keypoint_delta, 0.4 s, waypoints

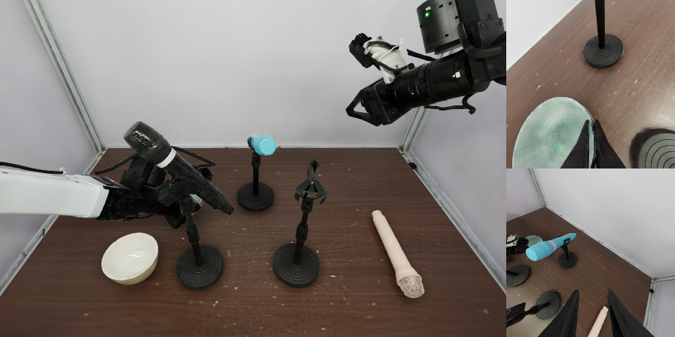R 202 225 463, -38 60 70, 79 -18 58, 39. L -148 507 464, 46 71 54, 62 18 -76, 9. Camera 581, 0 63 77, 100 0 0

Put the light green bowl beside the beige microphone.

R500500500497500497504499502 L500481499499489516510491502
